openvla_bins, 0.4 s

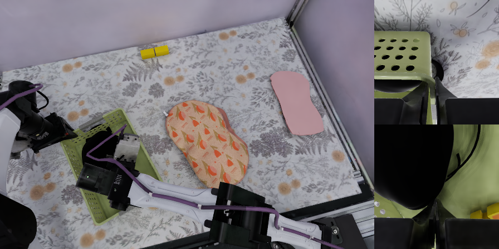R -219 155 744, -28 -17 94, 93 20 31, 0. L -355 33 735, 2 36 93, -51 -80 32, 6. Camera 772, 0 -34 -94

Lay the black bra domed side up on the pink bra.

127 123 117 142 107 154 0 128 129 128 127 128 127 0
